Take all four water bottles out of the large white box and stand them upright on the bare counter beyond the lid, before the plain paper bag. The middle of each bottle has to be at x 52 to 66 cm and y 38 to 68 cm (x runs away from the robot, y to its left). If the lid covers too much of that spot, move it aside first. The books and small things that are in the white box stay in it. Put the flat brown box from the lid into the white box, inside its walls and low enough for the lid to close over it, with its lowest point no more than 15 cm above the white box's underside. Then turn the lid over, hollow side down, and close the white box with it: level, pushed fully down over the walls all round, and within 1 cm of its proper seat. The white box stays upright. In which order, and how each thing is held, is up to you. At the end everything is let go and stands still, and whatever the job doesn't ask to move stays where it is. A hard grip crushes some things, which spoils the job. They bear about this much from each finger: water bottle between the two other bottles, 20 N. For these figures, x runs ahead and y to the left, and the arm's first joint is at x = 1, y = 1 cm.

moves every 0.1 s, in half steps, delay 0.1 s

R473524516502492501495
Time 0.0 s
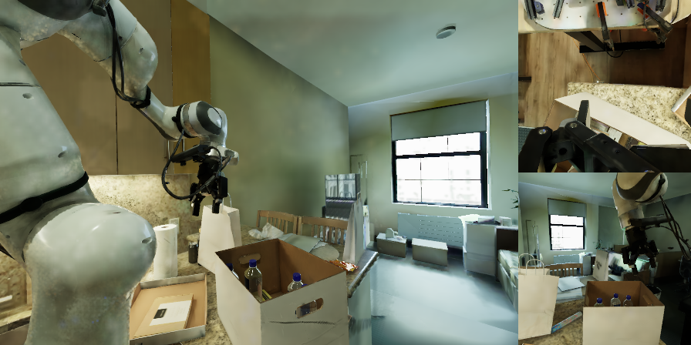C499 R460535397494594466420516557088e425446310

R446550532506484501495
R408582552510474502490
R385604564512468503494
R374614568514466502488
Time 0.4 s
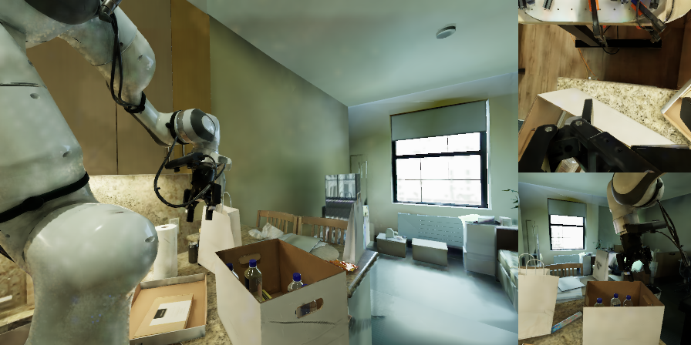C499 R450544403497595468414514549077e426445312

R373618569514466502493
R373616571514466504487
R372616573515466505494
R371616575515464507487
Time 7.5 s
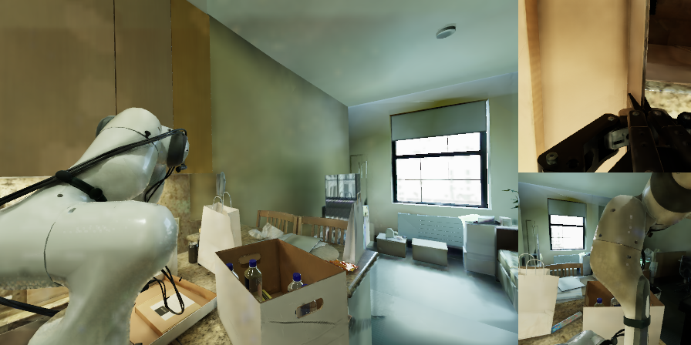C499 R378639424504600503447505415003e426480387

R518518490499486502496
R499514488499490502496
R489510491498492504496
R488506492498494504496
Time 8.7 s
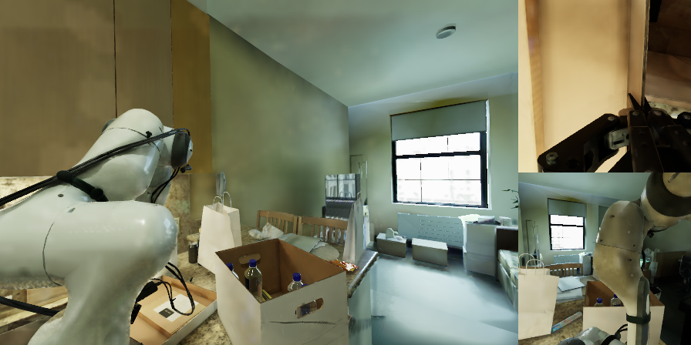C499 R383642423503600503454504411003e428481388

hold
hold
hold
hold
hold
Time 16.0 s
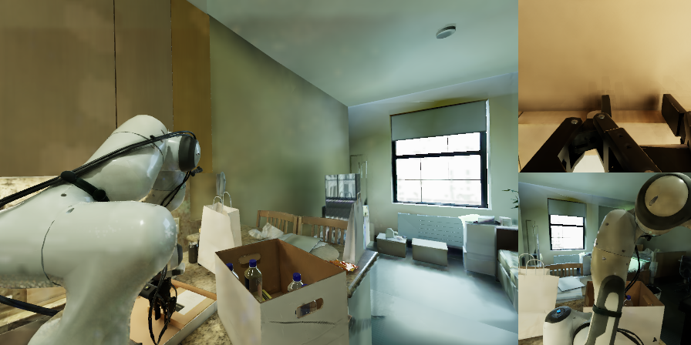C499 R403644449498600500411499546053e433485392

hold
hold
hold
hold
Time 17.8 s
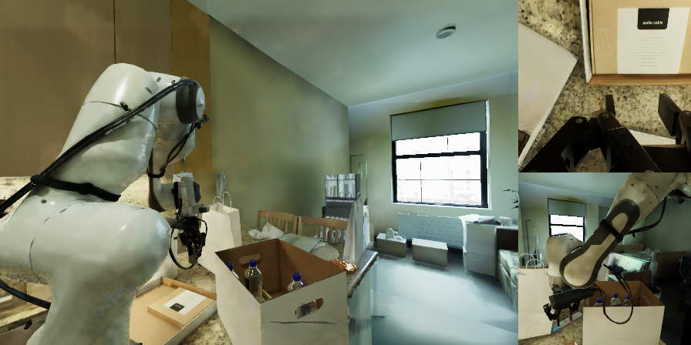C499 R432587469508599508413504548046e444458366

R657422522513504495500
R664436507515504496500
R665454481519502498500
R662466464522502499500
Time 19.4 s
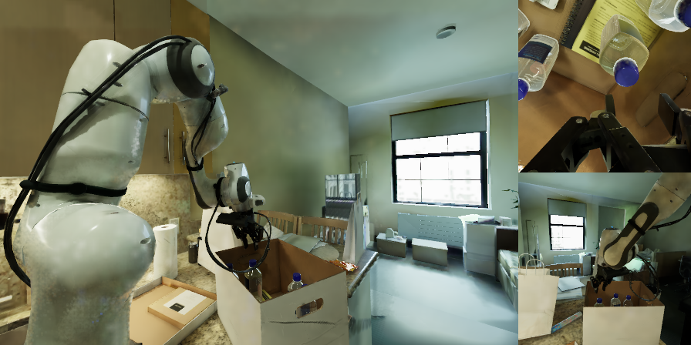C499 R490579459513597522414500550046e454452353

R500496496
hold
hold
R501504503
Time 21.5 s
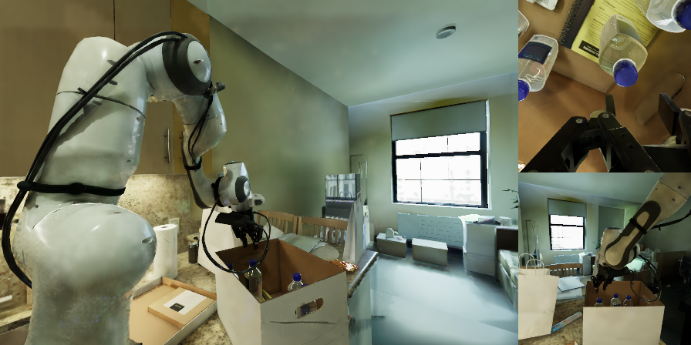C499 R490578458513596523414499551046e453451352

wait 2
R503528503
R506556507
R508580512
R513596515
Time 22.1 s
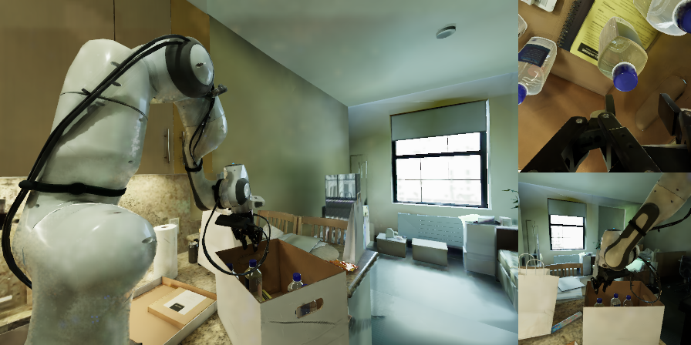C499 R490582458512597523414499550046e454452354

R514586517
R512572517
R510542516502502496491
R508518512502504496491
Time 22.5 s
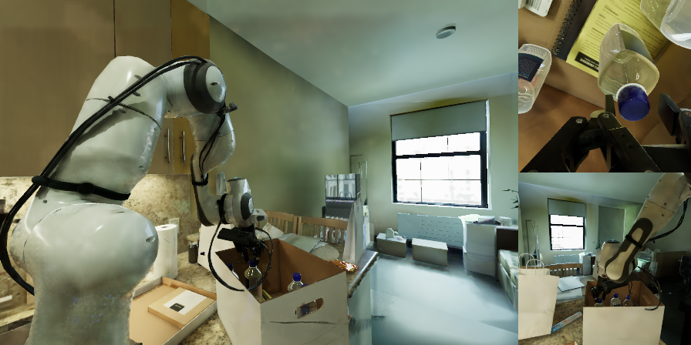C499 R491596460511597522413499549044e459458362

R507502510503504497493
R504494506
R505494503
R504496500
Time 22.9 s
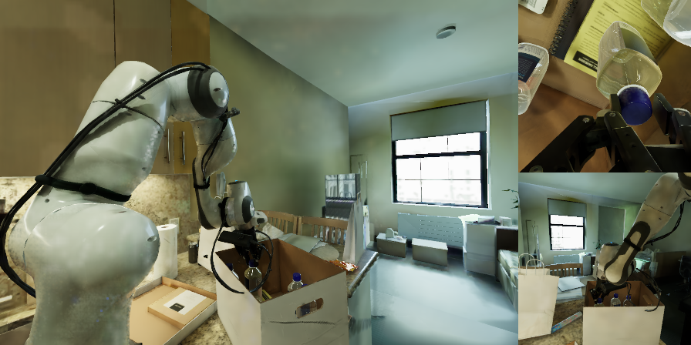C499 R491596461512597523413499550037e459459364

R503498499
hold
hold
hold
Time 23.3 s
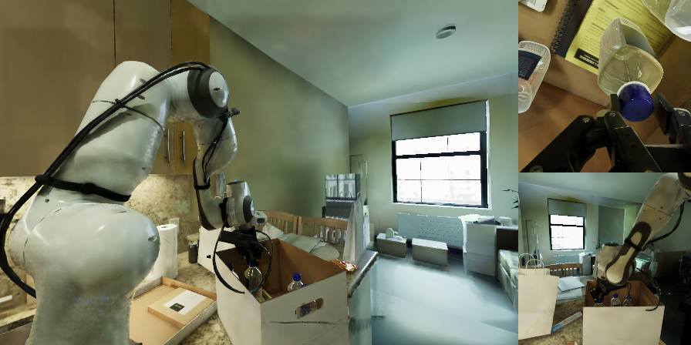C499 R492596461513596523414499551037e459459364

R500500496500500500493
R500500496500500500493
R500500496500500500495
R498500495
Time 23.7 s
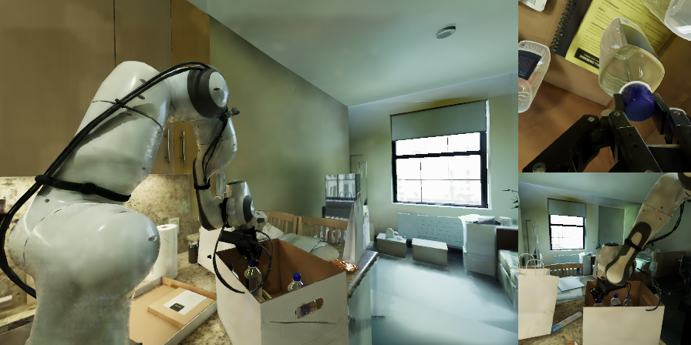C499 R492596461513596523414499551030e459459363

R503468499
R508436502
R521388512497498501500
R534352518493498501500
R537324526481496498500
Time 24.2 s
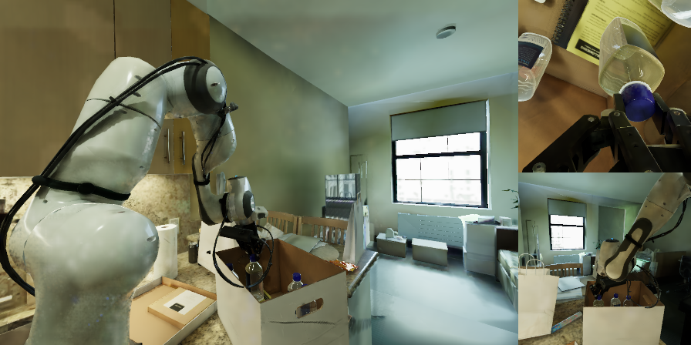C499 R494586463514596524414499552030e457456359

R533312533473492496500
R509310542466490498500
R491314549465490499500
R458328553469490501500
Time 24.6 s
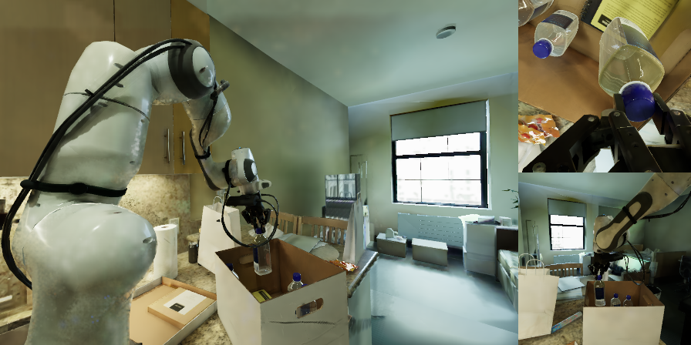C499 R500558468519597512414511550030e453452354

R434340558472488503500
R397368561479490503500
R374392563484490506500
R354444565495492506500
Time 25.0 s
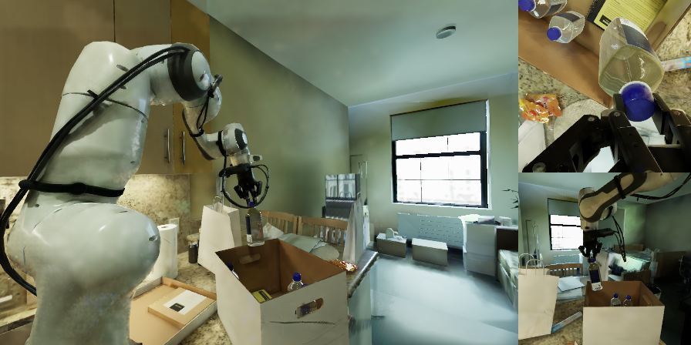C499 R490536474520598504413516546030e450452355

R341484563501496507500
R345540559507498508500
R353576556511500509500
R381614557518500508500
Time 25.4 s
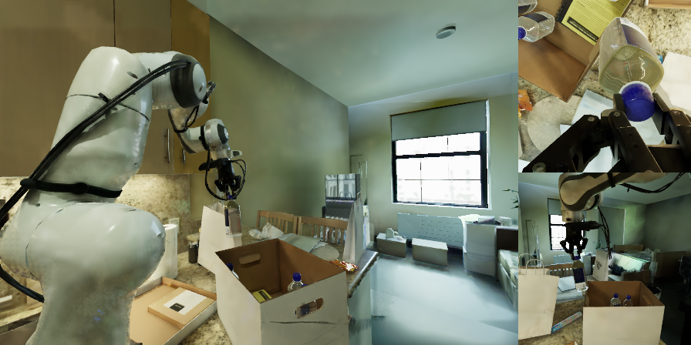C499 R466533483518598507411513545030e447454359

R402642554520500509500
R430662547518500508500
R449672545516500508500
R467676542515500507500
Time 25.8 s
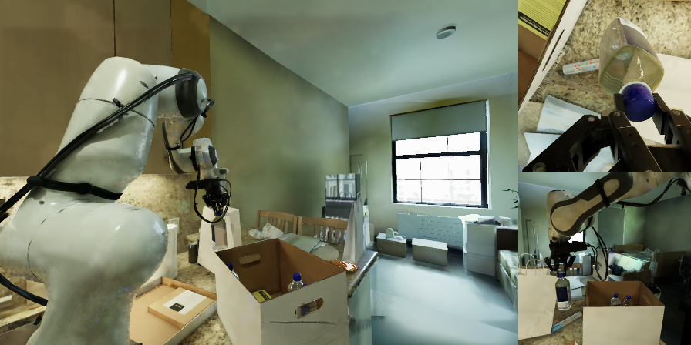C499 R451554492514597517411505546030e446457365

R483676543513500506500
R498676539506500505500
R505674537
R507656532
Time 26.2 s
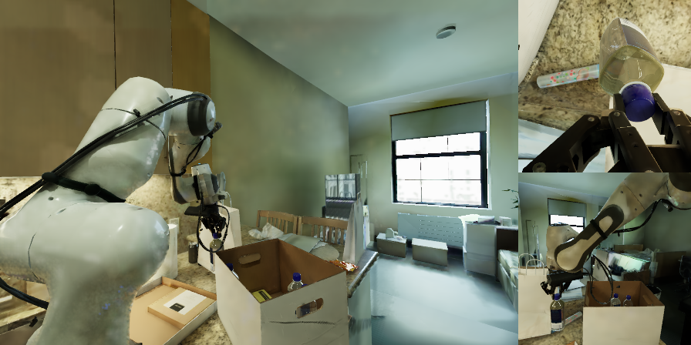C499 R448584496512597523411500545030e449467377

R505638531
R502604529
R501576527
R501540527
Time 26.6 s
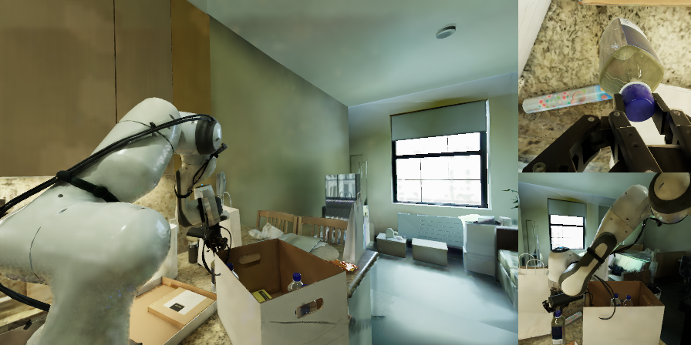C499 R449602497511597522411500545030e450476384

R502514525
R503500521
R501500516
R503502512
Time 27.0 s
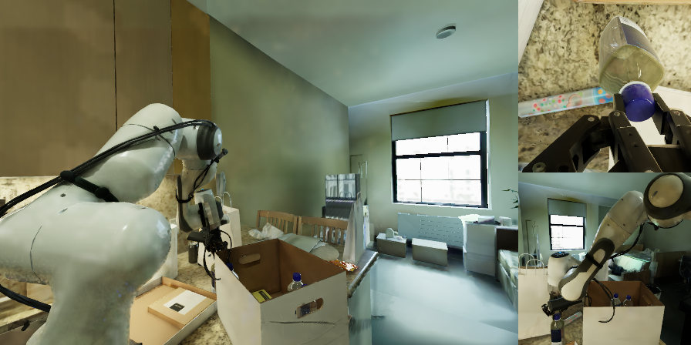C499 R449606499511597523411499545030e450479387

R502502510
R503502508
R501502503
hold
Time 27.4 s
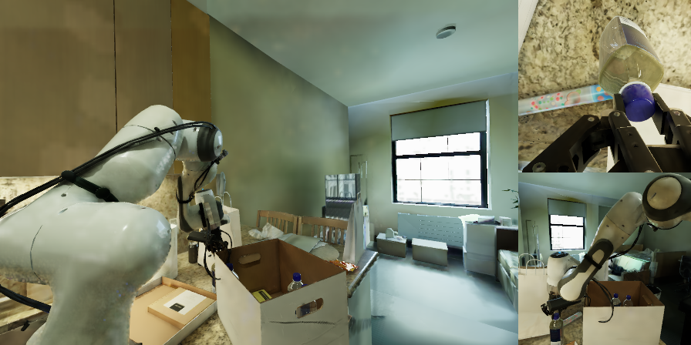C499 R449606500511596524411499545030e450480387

hold
R500500496
R500500496
R502500496
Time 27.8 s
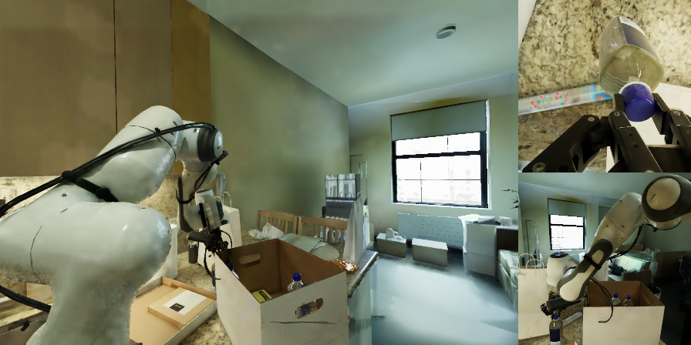C499 R449606501511596524411499545030e450480388

R502500496
hold
hold
hold
R499500497500500500516
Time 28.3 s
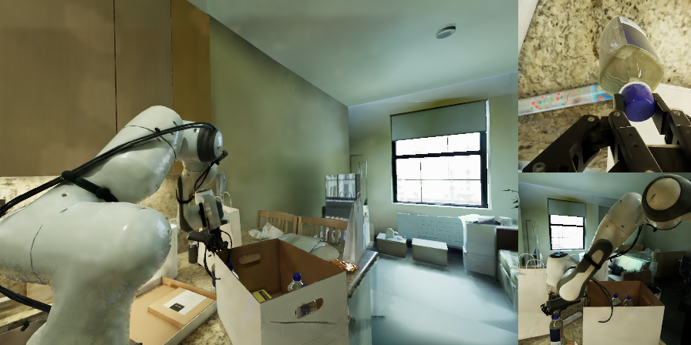C499 R449606500511597523411500546030e450480388

R499498497500500500516
R499498497500500500514
R499498497
R497466492
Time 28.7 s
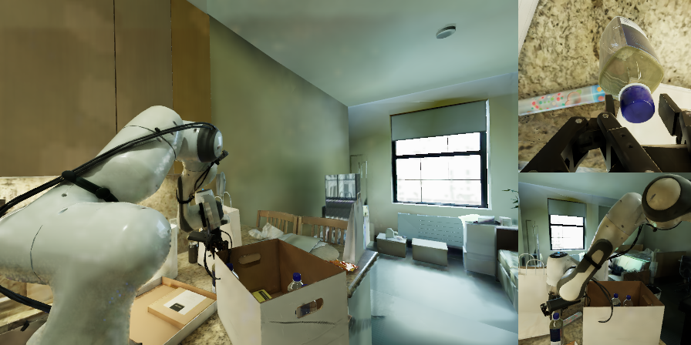C499 R449606500512597523411500546047e450479387

R495434487
R498398471498484499500
R498374453496468498500
R503378435488446497500
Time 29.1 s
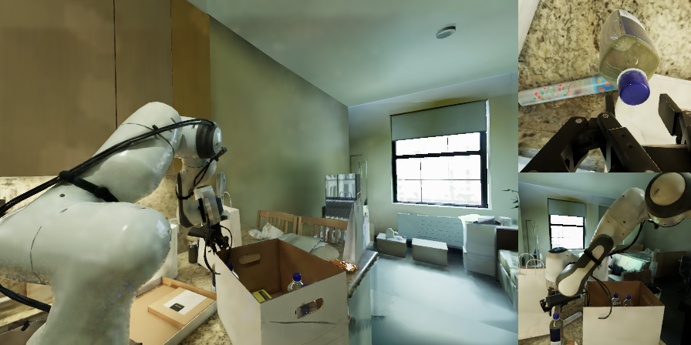C499 R449599501512596524410501543047e450476385

R514394423483434494500
R519416421480426495500
R517432424481424498500
R515442430482422501500
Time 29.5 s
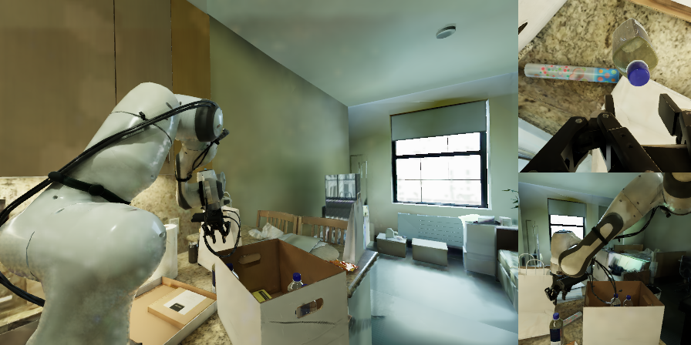C499 R452582493508598519401506510047e454466375

R515446434483420503500
R515450439486420507500
R516450441490420508500
R518454442492418512500
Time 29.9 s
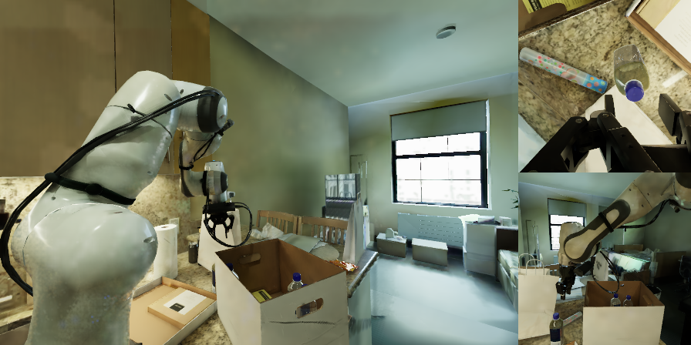C499 R455575485500599512404503472047e458462368

R520456443494418513500
R522460442498420514500
R522464442501420516500
R523470440504420520500
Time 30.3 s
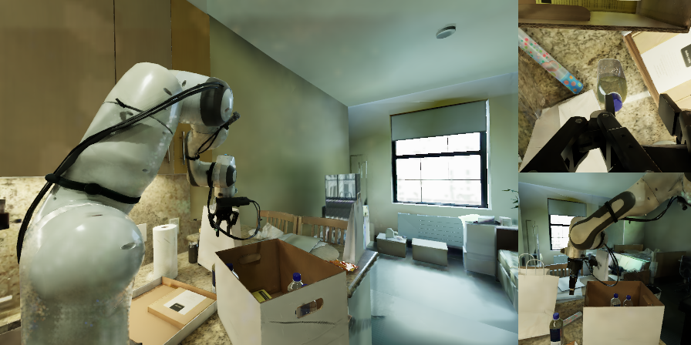C499 R458571479491599506419496441047e461460364

R523474440507422519500
R526480439510422520500
R526486439512424521500
R527496436517424521500
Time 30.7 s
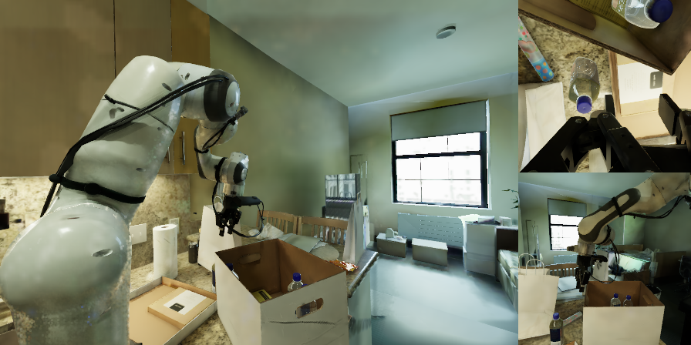C499 R463569470477597501452490413047e467458358

R527504436520424523500
R527518431523430522500
R528528429524434520500
R523546436519454515500
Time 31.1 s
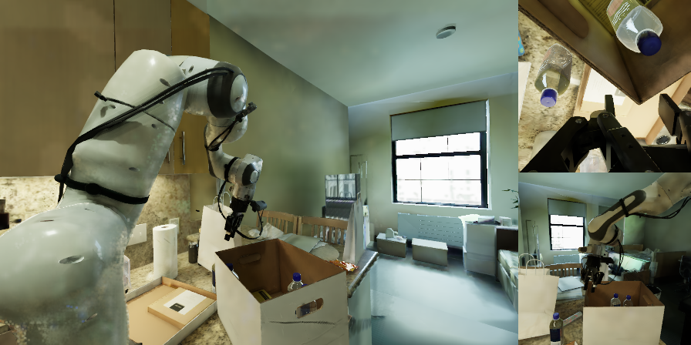C499 R469571459468595498487494401047e471458354

R515558443515472511500
R504544467513484506500
R498524490512492503500
R497506507513496501500
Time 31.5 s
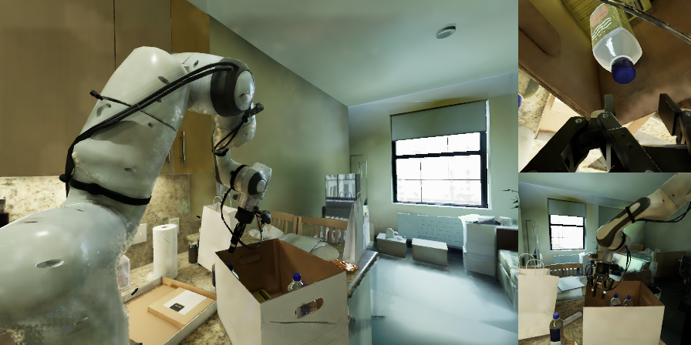C499 R472579451464593495498494400047e474458351

R498494514513496500500
R500494515513498500500
R502494514512498499500
R503496508509498500500
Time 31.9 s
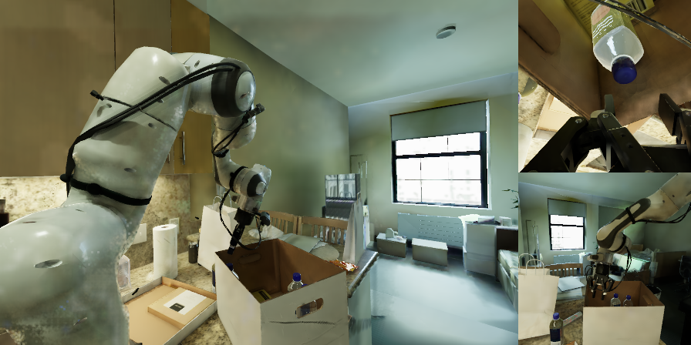C499 R471579452463593498499497400047e474458351

R503496503
hold
hold
hold
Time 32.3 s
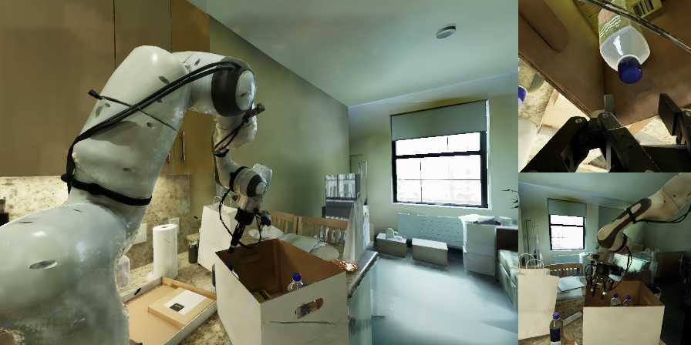C499 R471579452463593500500500400047e475458350

hold
hold
hold
hold
hold
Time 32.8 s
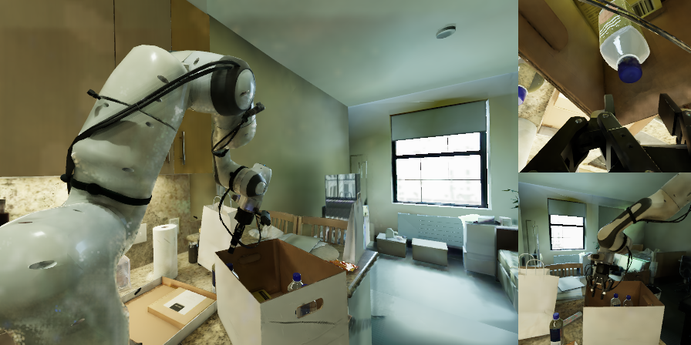C499 R471578452463593500500500400047e474458350

hold
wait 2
R495530497
R488558497
R484582497
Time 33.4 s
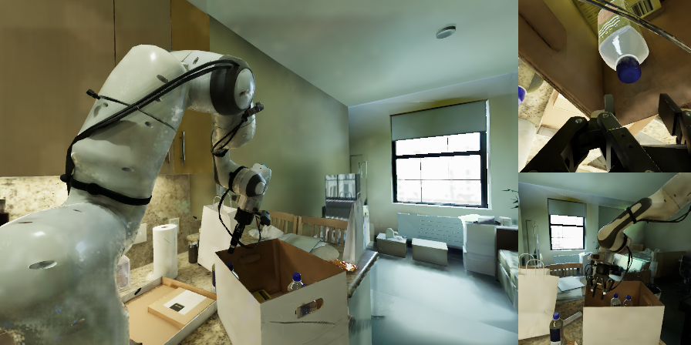C499 R471580451464593500500500400047e475458351

R482600501
R485594504
R489582506
R494556508498502499490
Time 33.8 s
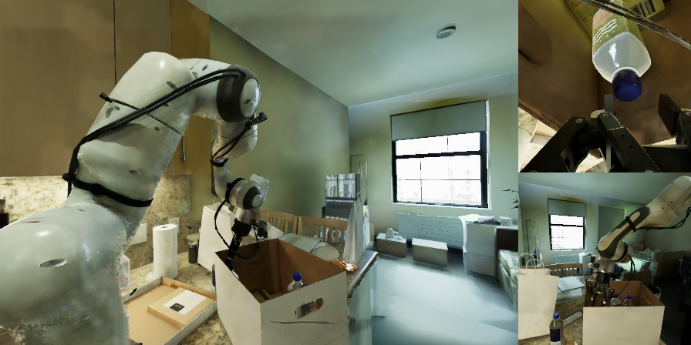C499 R468590450463593500500500400047e477461353

R499536511498502499490
R502522510499502497492
R504516511
R503514508
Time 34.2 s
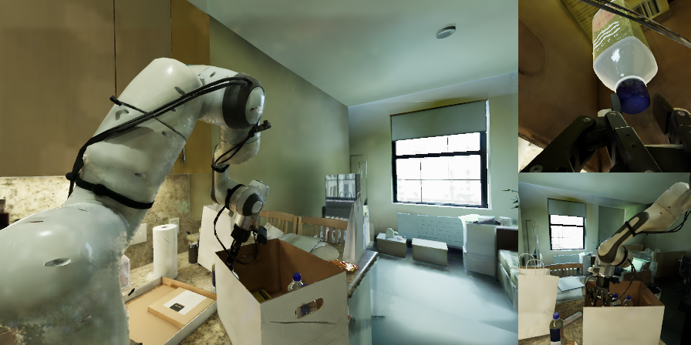C499 R467594450462593501500501400036e479463355

R503516508
R501514507
R501512507
R501506507
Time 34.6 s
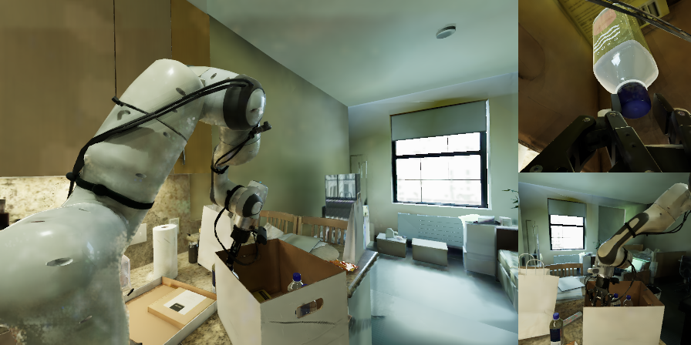C499 R467595450464593500499500400036e480463355

R503502508
R504498506499500502493
R503496503499500502493
R500496500499500502495
